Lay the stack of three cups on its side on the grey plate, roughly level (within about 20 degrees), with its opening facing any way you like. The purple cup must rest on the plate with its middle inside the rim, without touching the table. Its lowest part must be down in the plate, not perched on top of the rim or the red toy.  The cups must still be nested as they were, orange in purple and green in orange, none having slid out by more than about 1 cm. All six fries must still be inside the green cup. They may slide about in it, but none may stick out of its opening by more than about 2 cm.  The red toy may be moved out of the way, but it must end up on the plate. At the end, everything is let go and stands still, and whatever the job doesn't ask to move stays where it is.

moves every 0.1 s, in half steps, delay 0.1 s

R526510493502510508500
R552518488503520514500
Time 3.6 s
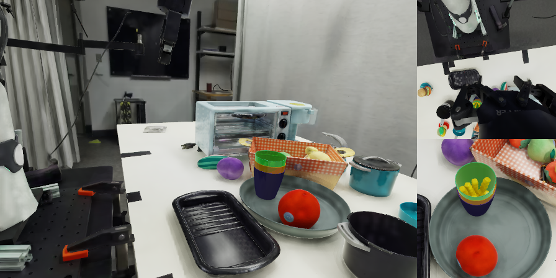C516 R472498396479598497475498597088e392400335

R603538476507536526500
R647552469510546535500
R675568467511552542500
R689580467512552543500
R687588467510548544500
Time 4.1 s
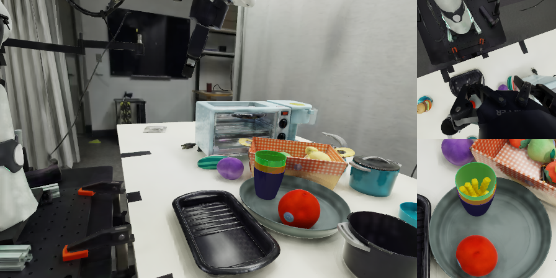C516 R490505389466594508500492600088e409400340

R683590469510544544500
R683590472511542542500
R681592473513542541500
R679596474511544542500
R676602473511546542500
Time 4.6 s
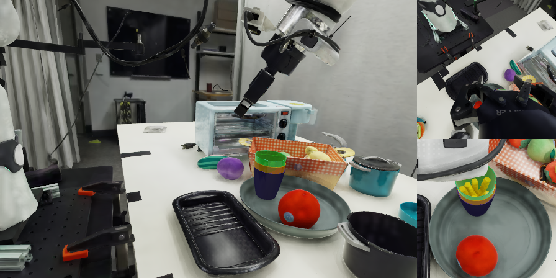C516 R523525381448581529535489593088e452415346

R670614479511552546500
R664626484513556550500
R623620500512554548500
R584610512511548542500
R551568518506530528500
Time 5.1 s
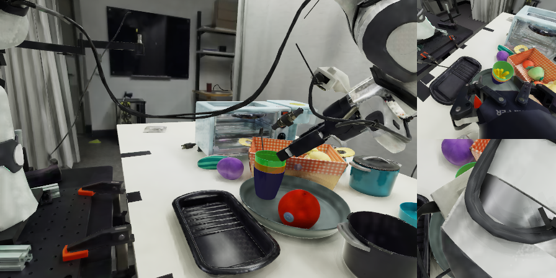C516 R546548377443562554567497574088e479443342

R531524520504516516500
R523492517502506508500
R518476513
R513476507
R508484502
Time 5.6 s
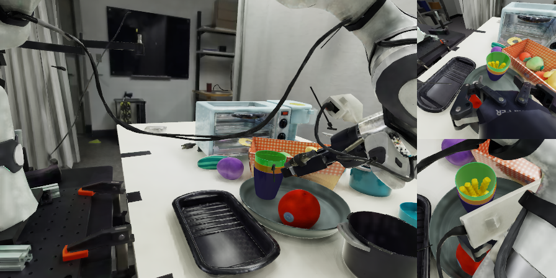C516 R550552379443558558571500570088e484455340

R504492503
hold
hold
hold
hold
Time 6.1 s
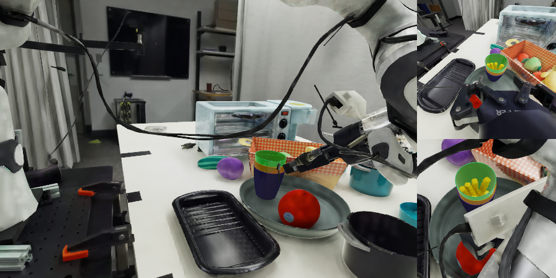C516 R550551379443557559572500570088e485455340

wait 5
R486510512
R473522526
R456540544
R444554557
R444552553
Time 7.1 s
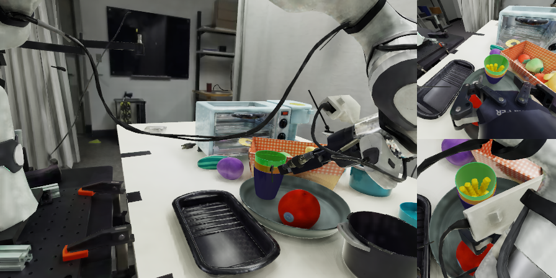C516 R547555384442555560572501569088e485455341

R447540545497498495500
R458524527496500493500
R469512514498500492500
R480502504498500492500
R486498499501500493500
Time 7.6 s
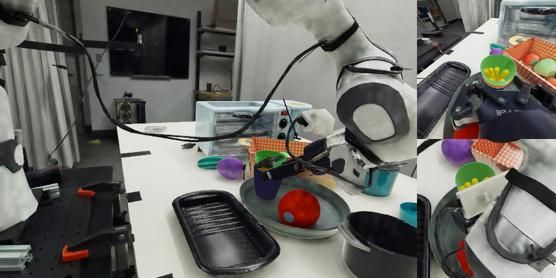C516 R541561391441555559572503570088e484454345

R489496497501500493500
R489498497501500493500
R491500496499500494500
R491500496499500494500
R489498497
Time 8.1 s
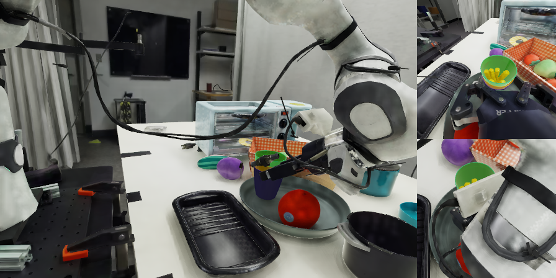C516 R541561391442556559572501569088e483453345

R489500497
R490502499
R493504499
R497504499
hold
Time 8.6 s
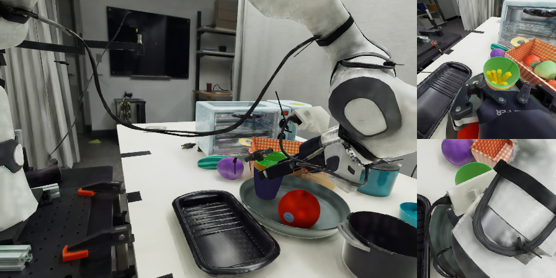C516 R539561391443557559572500569088e482450345

R504502500
R504502500
hold
hold
hold
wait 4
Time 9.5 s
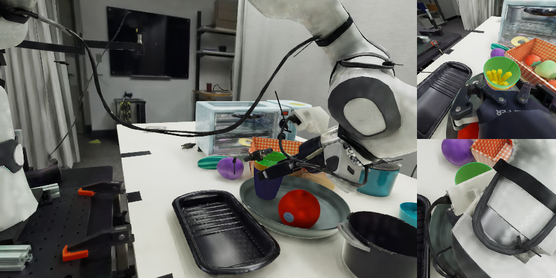C516 R539561390443557559572500569088e482450345

hold
hold
hold
R500502500500500500460
R500502500500500500460
R500502500500500500460
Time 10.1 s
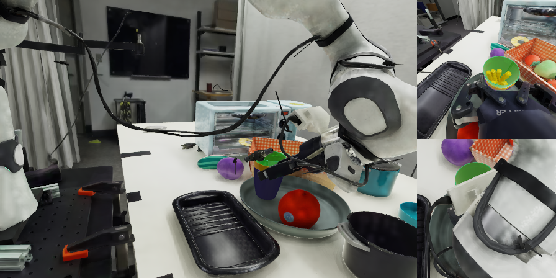C516 R539561390443557559572500569077e482450345

R500502500500500500460
R500502500500500500460
R500502500500500500460
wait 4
R499486498497498495490
R499470498494496489490
R502456495483488473490
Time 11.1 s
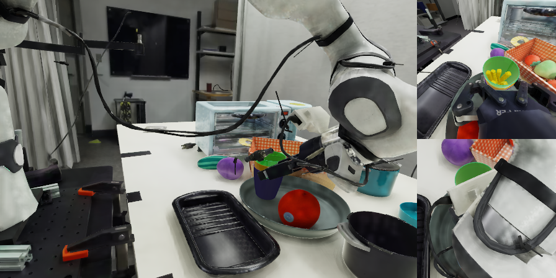C516 R540561391443557559572500569077e482449346

R501442488474482455490
R491440484465476444490
R481438481463474440490
R471448475462474439490
R465460469462474439490
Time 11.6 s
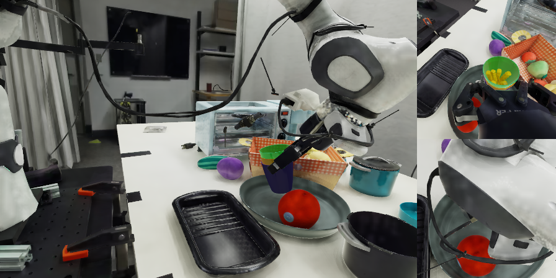C516 R546556391458580543563492577077e474436352

R463472465463474440490
R462478464465474439490
R465482464465474439490
R466484466465474439490
R468488470465474439490
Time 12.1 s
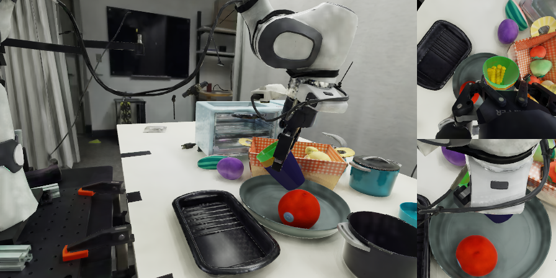C516 R547555387493599515546490588077e458420360

R470490473466474441490
R471496479466476441490
R473502483468476440490
R473506492474478448490
R472512499479480457490
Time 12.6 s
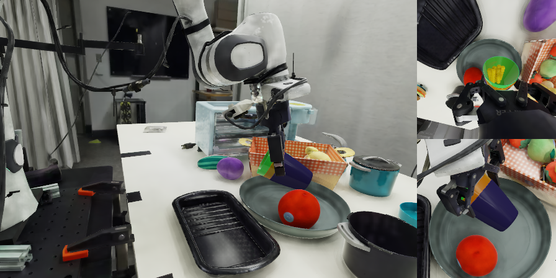C516 R547556382527596494531497595077e450417367

R479512502488486473490
R488508502494492485490
R493504499498496492490
R495498496
R494496497
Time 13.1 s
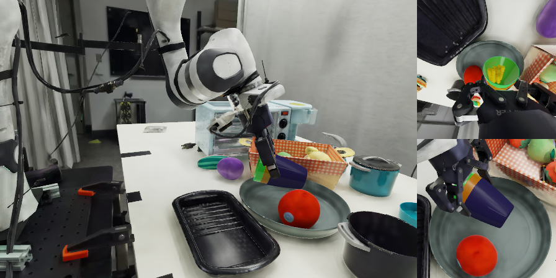C516 R545558382542590488525501597077e444420379

R489498501
R488500502
R488500502
R489498501
R494496501
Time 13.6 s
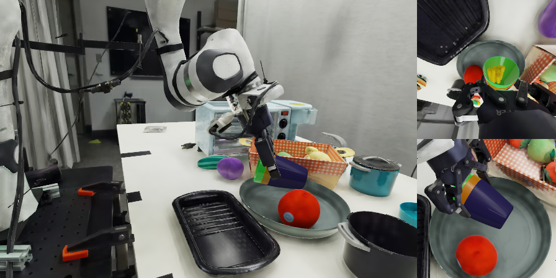C516 R544558382543590489524501597077e444420379

R496494502
R498494501
R498494501
R497496499
hold
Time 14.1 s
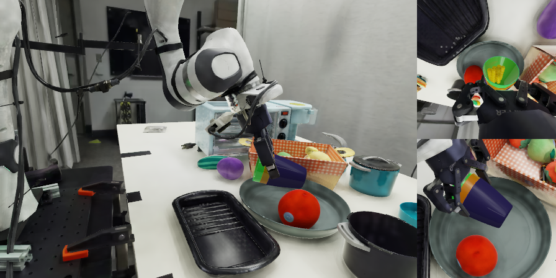C516 R544558383543590490524500597077e444419379

hold
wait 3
R502516499
R502532499
R502550499
R504568500
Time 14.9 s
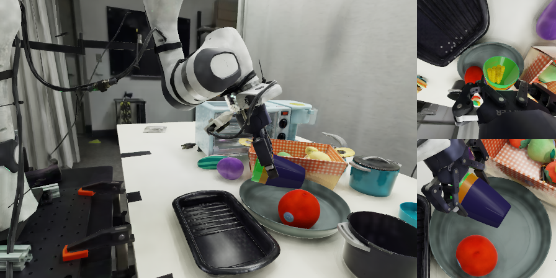C516 R543559382542590490524500597077e444420379

R509570500
R514568501
R520558503
R521548505
R521536505
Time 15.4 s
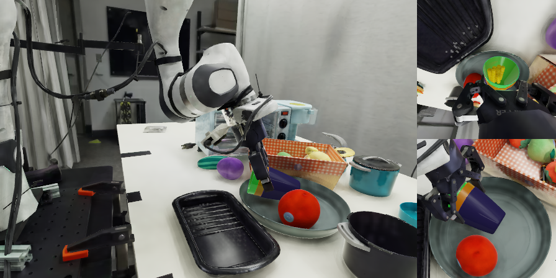C516 R541567382541590489522501597077e448424382

R519526506
R518522504
R516518505
R516518505
R516518505
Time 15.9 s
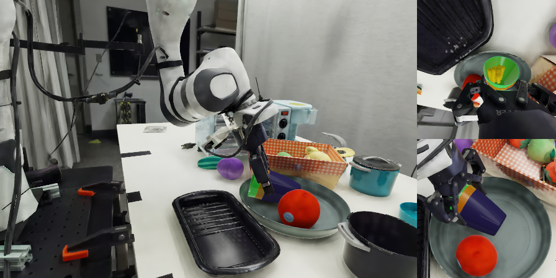C516 R542568382542590489523501597077e449426383

R514518504
R510514501
R505508502
R499506498
R496506497
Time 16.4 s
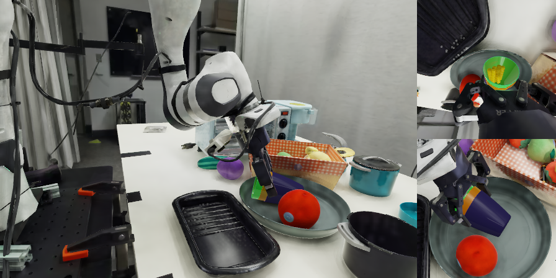C516 R544570383543590490524500597077e450428384

R495506498
R495506498499500503514
R495506498499500503511
R495506498499500503511
R496504497499500503505
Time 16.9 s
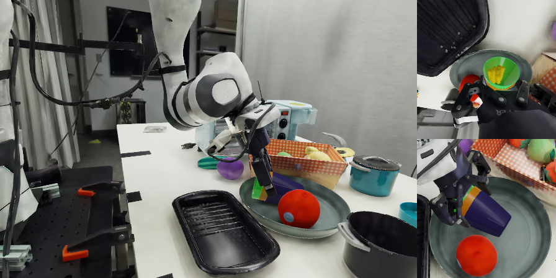C516 R544571382543590490524500597088e451428384

hold
R500492500
R500492500
R498494501
R497494499
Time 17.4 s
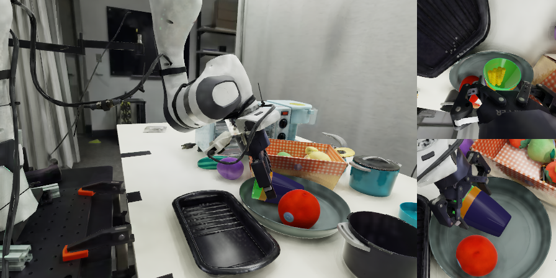C516 R544571382542590490524500597088e451428384

R497494499
R497494499
R493472499
R489452501
R483410502
R472378504
R460358506
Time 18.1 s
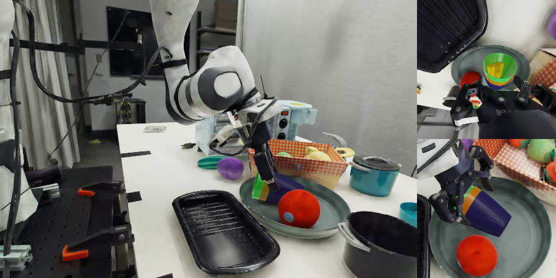C516 R546562383543590489525500597088e446423381

R449350507
R451394506502496504500
R456442503502496504500
R466482500502494504500
R479498495
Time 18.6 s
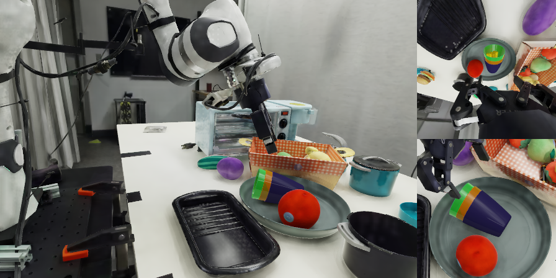C516 R541544384543590489525500597088e433411373

R489500497
R495496498
R496494502
R499494503
R500496504
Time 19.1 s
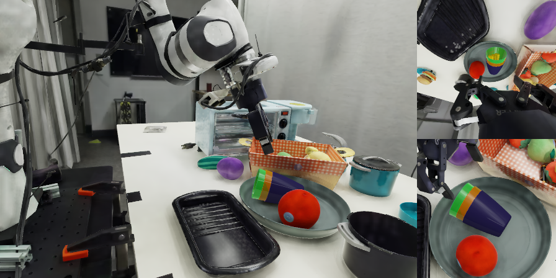C516 R539544383542590489524501597088e432410372

hold
hold
hold
hold
hold
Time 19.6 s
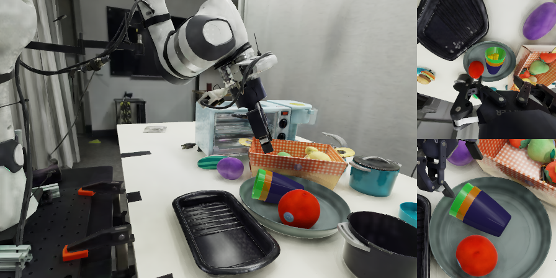C516 R539543384542590490523500597088e432410372

hold
hold
hold
hold
hold
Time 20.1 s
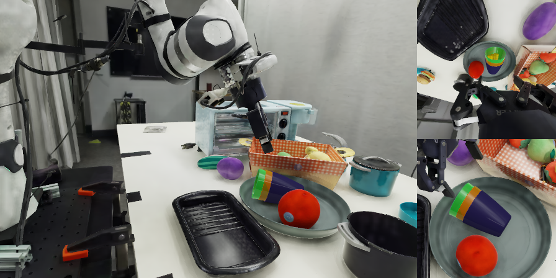C516 R539543384542590490523500597088e432410372

hold
hold
hold
hold
hold
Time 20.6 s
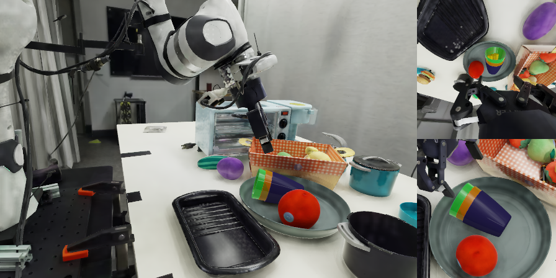C516 R539543384542590490523500597088e432410372

hold
hold
hold
hold
hold
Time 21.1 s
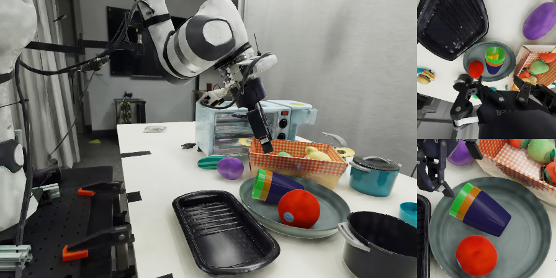C516 R539543384542590490523500597088e432410372

done
